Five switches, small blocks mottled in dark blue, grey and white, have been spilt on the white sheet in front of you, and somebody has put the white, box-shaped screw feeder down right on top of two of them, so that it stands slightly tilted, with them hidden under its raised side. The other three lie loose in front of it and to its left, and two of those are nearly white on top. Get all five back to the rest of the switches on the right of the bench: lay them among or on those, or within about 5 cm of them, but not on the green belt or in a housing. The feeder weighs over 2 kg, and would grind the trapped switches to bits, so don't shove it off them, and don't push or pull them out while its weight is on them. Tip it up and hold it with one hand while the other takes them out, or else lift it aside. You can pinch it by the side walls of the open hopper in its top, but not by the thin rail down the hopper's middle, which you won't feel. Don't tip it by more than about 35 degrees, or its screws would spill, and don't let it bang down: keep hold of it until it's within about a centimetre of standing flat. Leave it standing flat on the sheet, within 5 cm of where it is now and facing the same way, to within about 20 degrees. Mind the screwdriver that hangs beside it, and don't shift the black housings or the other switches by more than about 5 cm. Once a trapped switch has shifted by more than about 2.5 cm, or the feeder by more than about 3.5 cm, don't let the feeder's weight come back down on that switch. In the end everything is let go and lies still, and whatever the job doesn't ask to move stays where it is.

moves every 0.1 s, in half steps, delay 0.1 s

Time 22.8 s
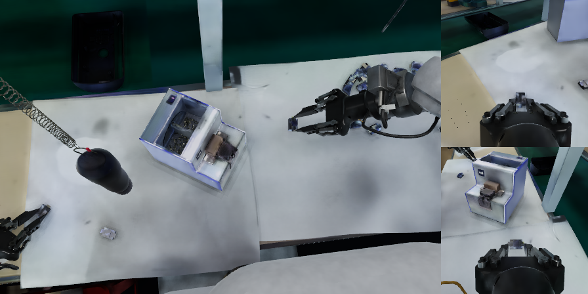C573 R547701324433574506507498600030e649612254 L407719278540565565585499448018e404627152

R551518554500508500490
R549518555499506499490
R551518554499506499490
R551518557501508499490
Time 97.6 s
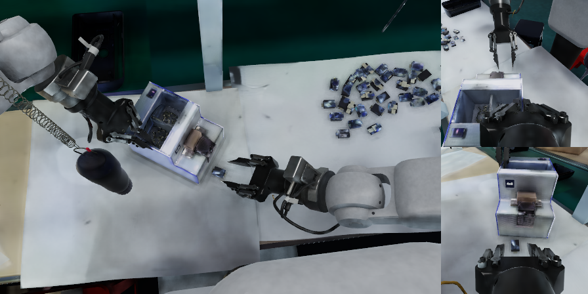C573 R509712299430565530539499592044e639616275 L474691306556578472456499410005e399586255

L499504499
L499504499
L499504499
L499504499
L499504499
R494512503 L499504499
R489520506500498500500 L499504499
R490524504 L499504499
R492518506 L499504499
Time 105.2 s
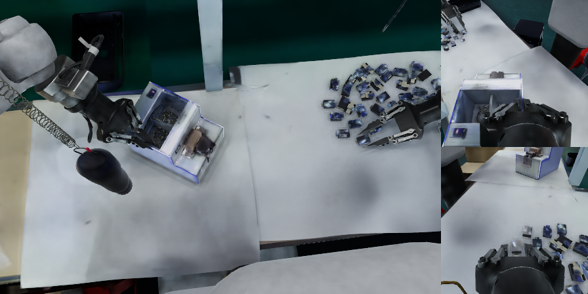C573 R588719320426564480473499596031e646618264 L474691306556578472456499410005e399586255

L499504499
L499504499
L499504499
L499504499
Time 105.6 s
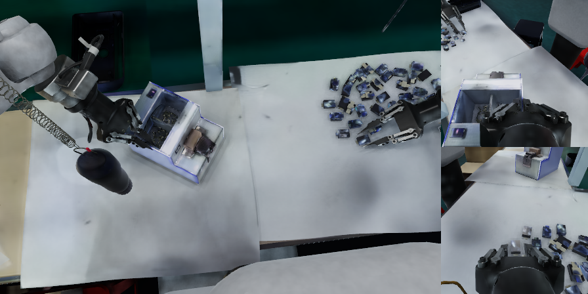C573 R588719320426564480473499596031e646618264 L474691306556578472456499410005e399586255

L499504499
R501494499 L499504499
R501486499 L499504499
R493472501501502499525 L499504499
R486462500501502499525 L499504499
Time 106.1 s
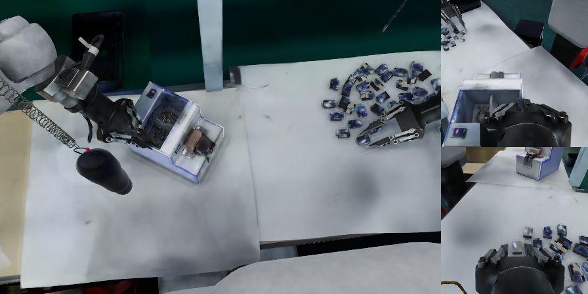C573 R588717320427565479473500596035e647618262 L474691306556578472456499410005e399586255

R469458497501506501517 L499504499
R456462496501510501505 L499504499
R441470491501514501500 L499504499
R434474490503516500500 L499504499
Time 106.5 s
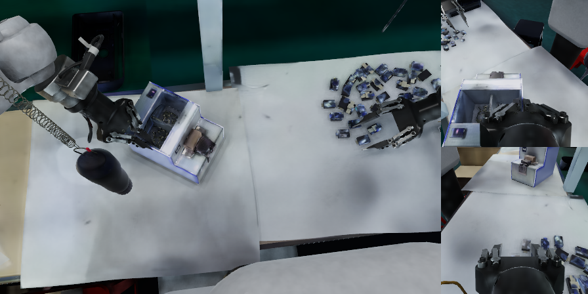C573 R582711319426566484479500598055e650618254 L474691306556578472456499410005e399586255

R429476486501514499500 L499504499
R426474486501514501500 L499504499
R428474487501514501500 L499504499
R431478484501516499500 L499504499
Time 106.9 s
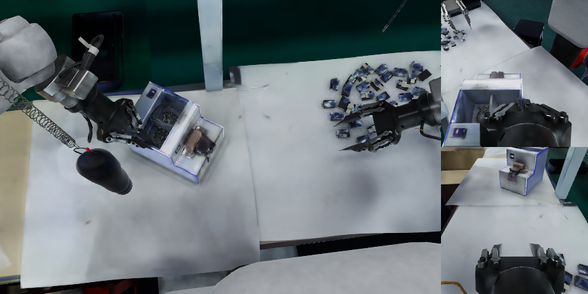C573 R569707317426567494492500600055e653623244 L474691306556578472456499410005e399586255

R429476486503514500500 L499504499
R428476484501514501500 L499504499
R431478487500514500500 L499504499
R431476484500514500500 L499504499
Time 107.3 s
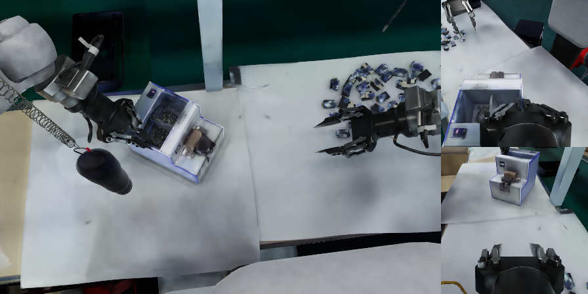C573 R554703315427568504505500600055e654627238 L474691306556578472456499410005e399586255

R431476484501516499500 L499504499
R429476483501516499500 L499504499
R431476481500514500500 L499504499
R432478483500512500500 L499504499
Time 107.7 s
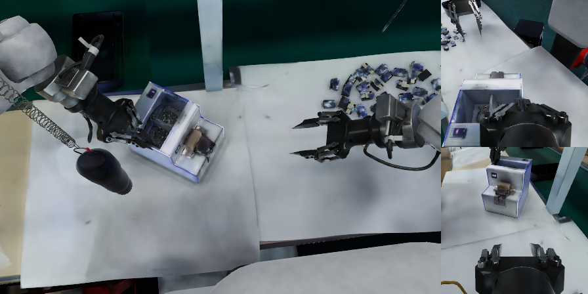C573 R541699313429569514519500598055e654627238 L474691306556578472456499410005e399586255

R432480483501514499500 L499504499
R431480481500514497500 L499504499
R431482479499512499500 L499504499
R432484483501512499500 L499504499
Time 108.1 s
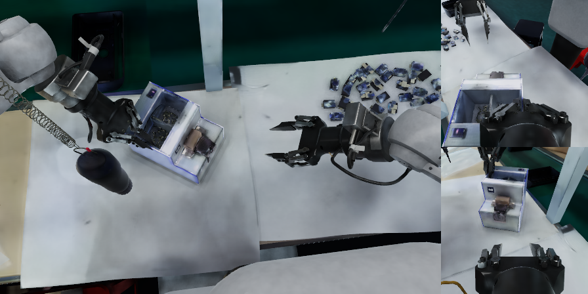C573 R529695311431569521529499596055e652623244 L474691306556578472456499410005e399586255

R435490483500512497500 L499504499
R434492481499512499500 L499504499
R438494486500510500500 L499504499
R448498487500506500500 L499504499
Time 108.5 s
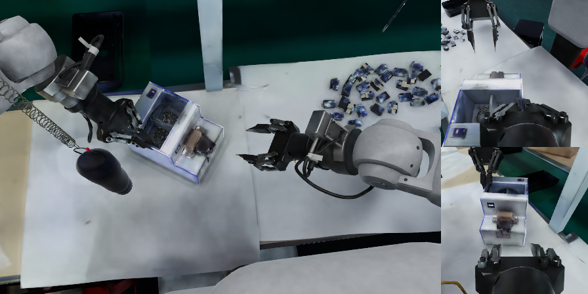C573 R516693310435570529539499592055e647613259 L474691306556578472456499410005e399586255

R458498491500506500500e460460562 L499504499
R476498493e474470537 L499504499
R483500494499502499500 L499504499
R480498500 L499504499
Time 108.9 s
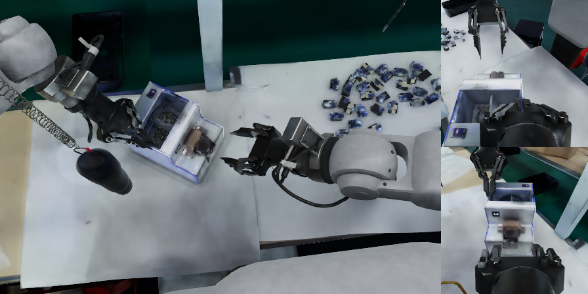C573 R508692308436570532544499590055e640605271 L474691306556578472456499410005e399586255

R479498499500502500500 L499504499
R484500499500504500500 L499504499
R486500497 L499504499
R487498496500502500500 L499504499
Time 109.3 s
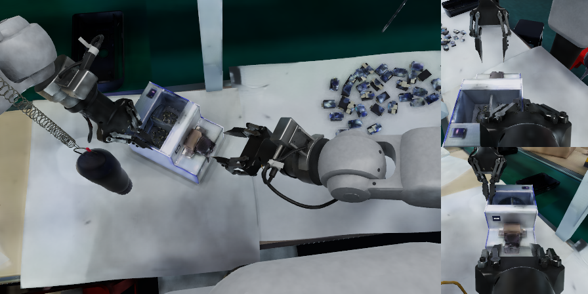C573 R505692308437570533545499589056e636603276 L474691306556578472456499410005e399586255

R489498497 L499504499
R487500496 L499504499
R489500497500502500500 L499504499
R494500500 L499504499
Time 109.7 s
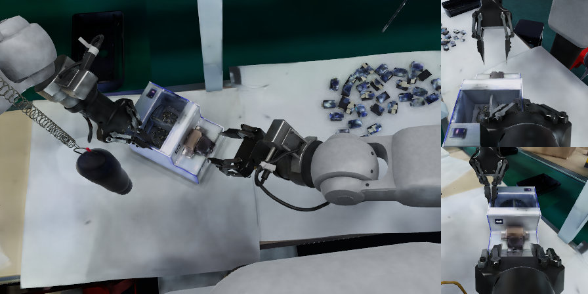C573 R502692308437570534546499589056e634602279 L474691306556578472456499410005e399586255

L499504499
L499504499
L499504499
L499504499
L499504499
L499504499
L499504499
R492512503 L499504499
R484524507 L499504499
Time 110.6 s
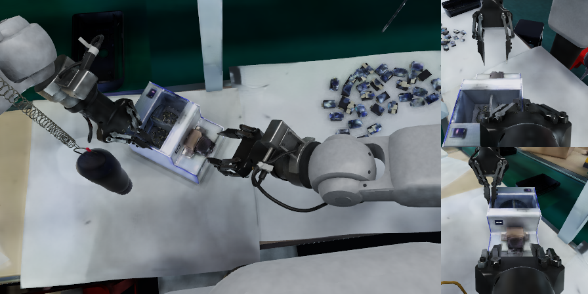C573 R501693308437570534547499588056e632602281 L474691306556578472456499410005e399586255

R487526510 L499504499
R494514508 L499504499
R494510506 L499504499
R493512507 L499504499
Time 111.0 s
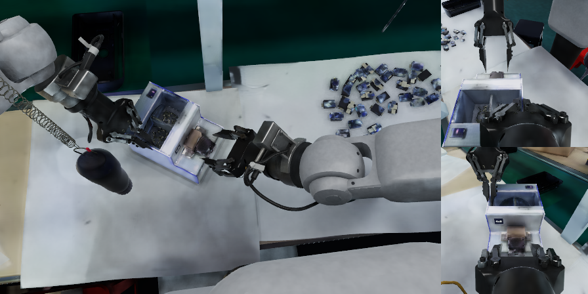C573 R499696309437570534547499588056e628603285 L474691306556578472456499410005e399586255

R493512507 L499504499
R494510508 L499504499
R494510506 L499504499
R494510506 L499504499
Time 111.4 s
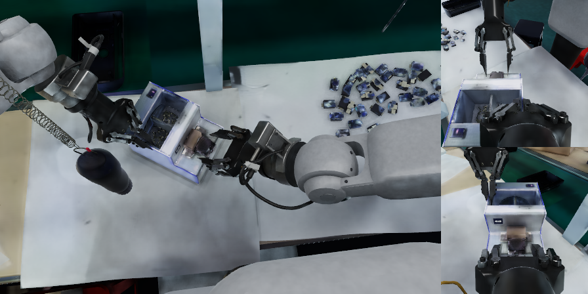C573 R497699310437570534547499588056e626603288 L474691306556578472456499410005e399586255

R494510506 L499504499
R497506506 L499504499
R499502504500502500460 L499504499
R500500503500502500460 L499504499
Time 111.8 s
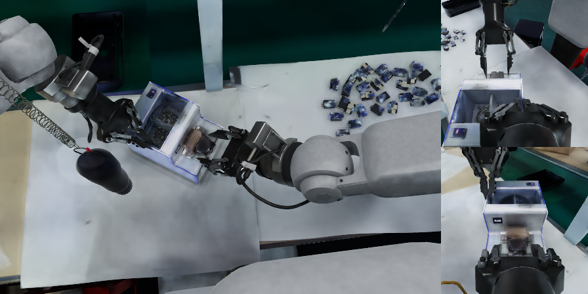C573 R496700310437570534547499588050e625604290 L474691306556578472456499410005e399586255

R500500503500500500460 L499504499
R500500503500500500465 L499504499
R501500501500500500465 L499504499
R501500501500500500465 L499504499
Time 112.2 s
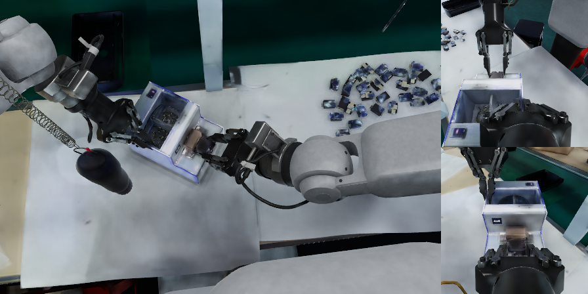C573 R496700310437570534547499588036e624604290 L474691306556578472456499410005e399586255

L499504499
L499504499
L499504499
L499504499
L499504499
L499504499
L499504499
L499504499
R501498501500500497490 L499502499499500499496
R501496501 L499498499499500496496
R504490499497500494490 L501494499496500493496
R508486497497500492490 L506490497494500492496
R513486496499500493490 L511492497496500493496
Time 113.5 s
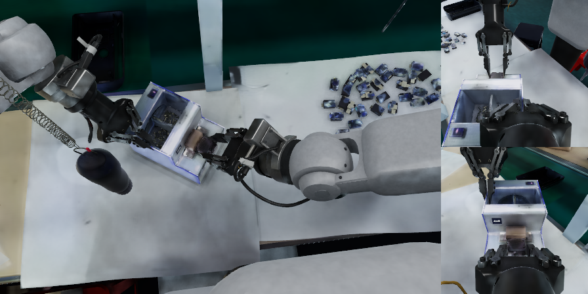C573 R497699310440573533547500588036e624602289 L474691306559575470456499410005e399587255

R516488496499500496490 L516492496
R511490497 L510494496
R510494496 L510496496
R513494496 L513496496
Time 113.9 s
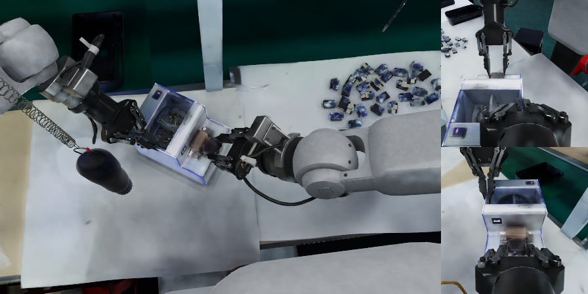C573 R501698309442575531547499588036e626601286 L477690305561573470456499410005e399587256

R514494494 L513496496
R508494497 L508496497
R506496497 L506496497e510488501
R508496497 L507498496e510486501
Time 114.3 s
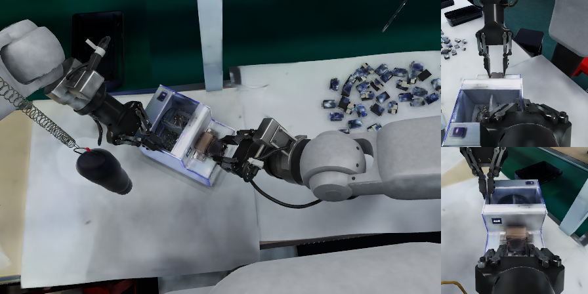C573 R503698308442575532547500588036e629601284 L480690304561573469456499410005e400586257

R510498496 L508498494
R507498496 L507498496
R507498496501500501490 L506498497
R507498496503500503490 L507498496500500503496
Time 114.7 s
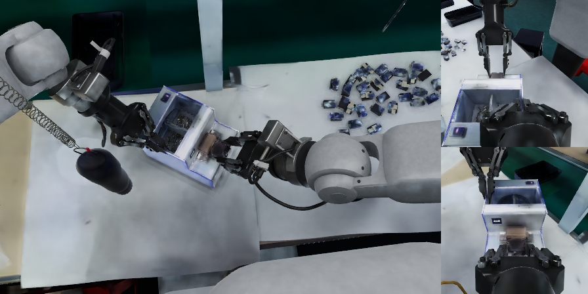C573 R505698308442575532547499588036e631602282 L481690303561573470456499410005e401585257

R507500496 L507500496
R504500496501500504490 L506500494501500504496
R504502496 L506500494
R504502496501500504490 L504500496
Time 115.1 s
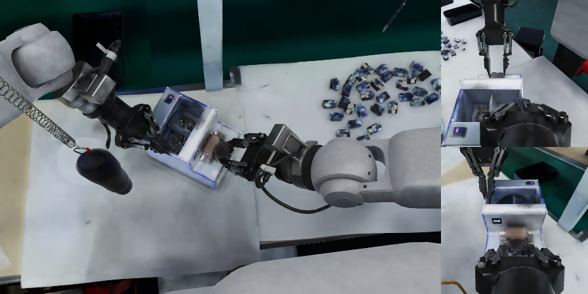C573 R506699307441574533547499588036e634604279 L483691303559575470456499410005e402584257

R504502496503500506490 L504502496501500504496
R504504496 L506504494
R503504494501500504490 L504504496503500506496
R501504496 L504504496
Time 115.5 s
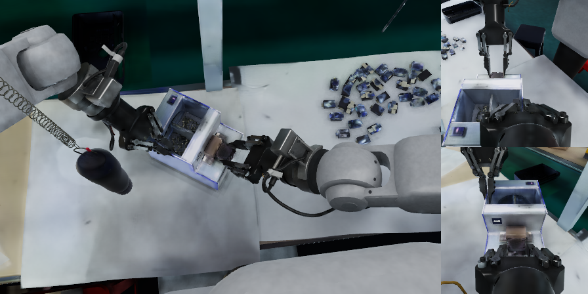C573 R507700307438571534547499588036e636606277 L484691302557577472456500410005e403583257

R501504496 L503504494
R501504496 L503504494
R501504496 L503502494
R501504496 L503502494
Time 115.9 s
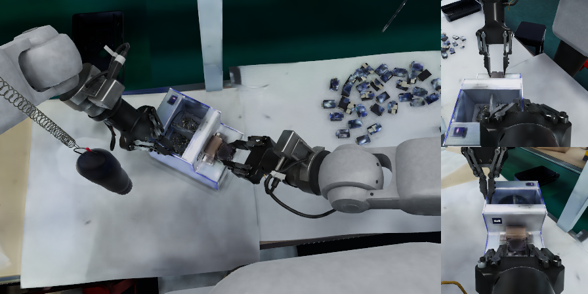C573 R507700307438570534547499588036e637607277 L484691302557578472456500410005e403582257

R501504496 L503504494
R501504496 L503504494
R501504496 L503502494
R501502496 L503502494
R500502497499500501519 L503502494499500501530
R500502497499500501519 L503502494499500501530
R500502497500500500516 L500502492497502500523
R500498503503500500505 L499500496499502499506
R500492500 L496496499
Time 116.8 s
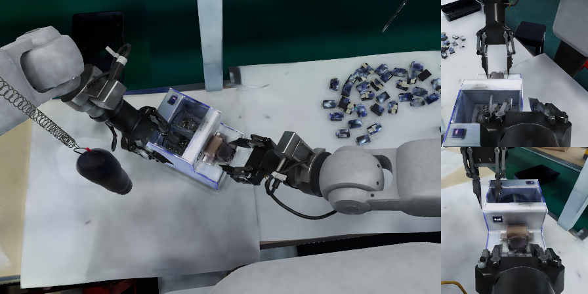C573 R508700306438570534547499588053e637607276 L485692302556578472456500410033e403582257

R501488499 L496492501
R508476500 L489476506
R516464501501498501500 L483464508
R527456507501494504500 L475452514
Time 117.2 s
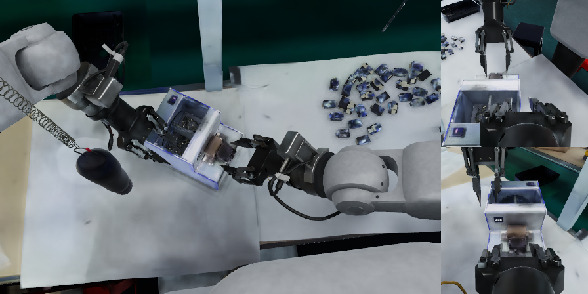C573 R510697305437571533546500589053e641608270 L483688302556577471456499410033e403581255

R537454511504492504500 L469446514500500497500
R530468516504496504500 L476460513
R514482511 L487480510
R510492510503498503500 L493488501500500497500
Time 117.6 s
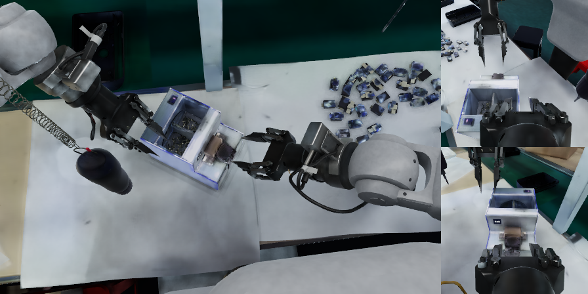C573 R515691306434569531542500591053e648612257 L478681304557577471456499410033e401580252

R508492509 L493490501
R510494510e504498484 L492492503
R508492509503498500500e504496487 L493492501
R508490509 L493490501499500499500
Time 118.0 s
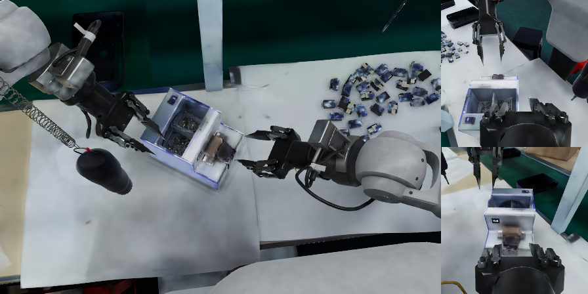C573 R517690306433568530541500591053e649614254 L477679304558576471456499410033e401580251

R508492509501498501500 L493490501
R508492509 L492492503500500497500e507490499
R510494510503498503500 L493492501e508488497
R508492509 L490494501
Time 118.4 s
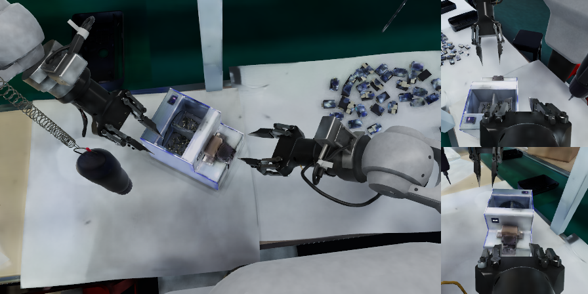C573 R518689307432567529539500592053e650615251 L476677304559575471456500410033e401580250

R508492509e504502487 L492492500499500499500
R508492509503498500500e503500489 L492492500
R504494507 L493496501
R501496507 L496498501e507494501
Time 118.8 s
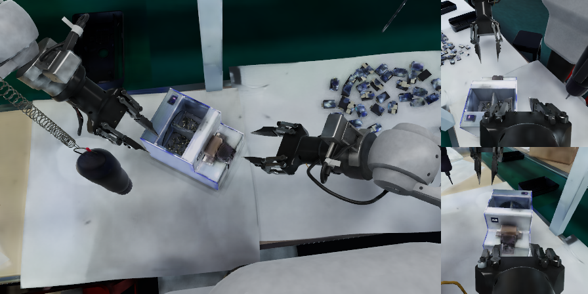C573 R520688308431567528538500593053e651617248 L475676304560574470456499410033e401579250

R501496504 Le507492501
R501496504
R501498504
hold
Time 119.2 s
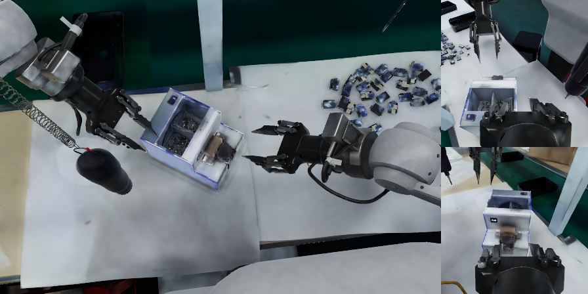C573 R520688308431567528538499593053e651617248 L475676304560574470456499410033e402578250

hold
hold
hold
hold
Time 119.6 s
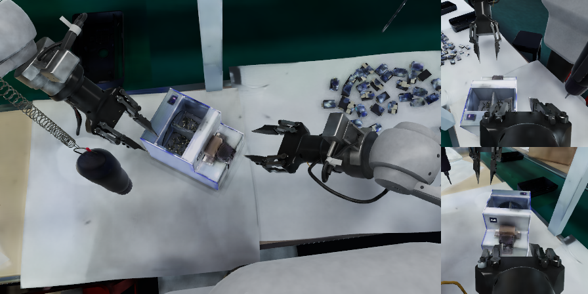C573 R520688308431567529538499593053e651617248 L474676304560574470456499410033e402578250

hold
hold
hold
hold
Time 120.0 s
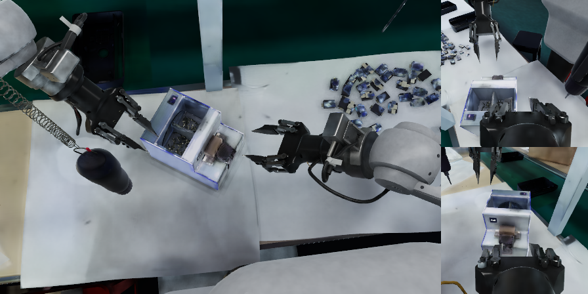C573 R520688308431567529538499593053e651617248 L474676304560574470456499410033e402578250

hold
hold
hold
hold
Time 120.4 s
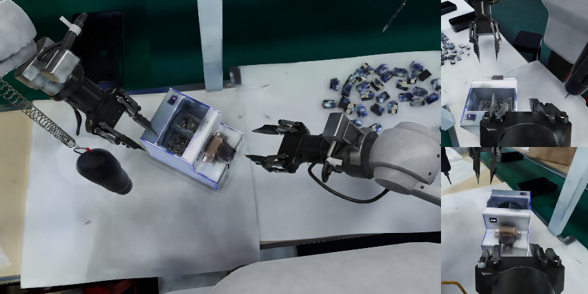C573 R520688308431567529538499593053e652617248 L474676304560574470456499410033e402578250

done
